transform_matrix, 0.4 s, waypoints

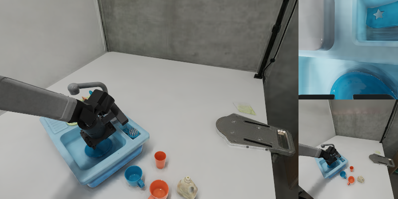R 508 12 56, 43 23 -87, -36 -85 -40, 0. Camera 192 -371 565, 74 35 -58, 40 -92 -4
matrix: 0.830 -0.356 0.429 0.508 -0.482 -0.845 0.230 0.012 0.280 -0.398 -0.874 0.056; gripper: 0.000

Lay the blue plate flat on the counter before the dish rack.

matrix: 0.839 -0.322 0.439 0.488 -0.502 -0.769 0.396 0.065 0.210 -0.553 -0.807 0.046
